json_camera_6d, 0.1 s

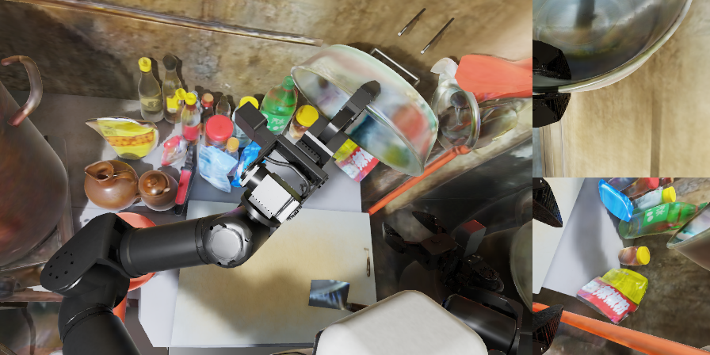R 342 101 915, -39 -52 76, 92 -26 30, 92. L 178 -149 590, 67 -69 28, 11 -28 -96, 16. Camera 1046, 19 -37 -91
{"right": {"position": [0.342, 0.101, 0.915], "rotation": [-0.040, -0.817, -0.576, 0.918, -0.258, 0.302], "gripper": 0.092}, "left": {"position": [0.178, -0.149, 0.590], "rotation": [-0.739, -0.665, 0.109, 0.107, -0.276, -0.955], "gripper": 0.016}}

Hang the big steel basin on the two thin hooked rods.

{"right": {"position": [0.342, 0.101, 0.915], "rotation": [-0.040, -0.817, -0.576, 0.918, -0.258, 0.302], "gripper": 0.092}, "left": {"position": [0.185, -0.156, 0.597], "rotation": [-0.740, -0.664, 0.109, 0.071, -0.238, -0.969], "gripper": 0.000}}
